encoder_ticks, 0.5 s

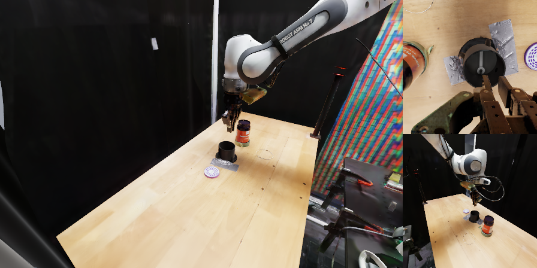R joints 11 29 -1 -99 2 128 8, 656 114 161, -1 1 -100, 1 100 1, 16. Camera 365 680 498, 54 -67 -50, -78 -62 0
2172,2372,2032,924,2068,3507,2140,16

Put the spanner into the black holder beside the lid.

2174,2374,2030,925,2063,3511,2143,16
